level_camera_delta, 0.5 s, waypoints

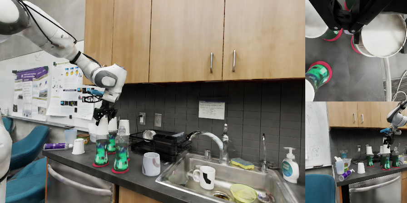R -285 136 851, -33 92 22, -60 -2 -80, 62. Camera 499, 0 0 100, 100 -4 0

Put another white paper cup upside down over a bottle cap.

R500505508503499500501
